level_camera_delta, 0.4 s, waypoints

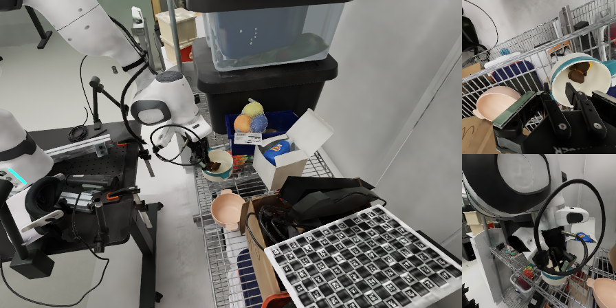R -89 674 610, 22 98 -3, 16 0 99, 33. Camera 776, 0 72 70, 100 0 0

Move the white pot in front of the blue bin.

R526555493499501498501
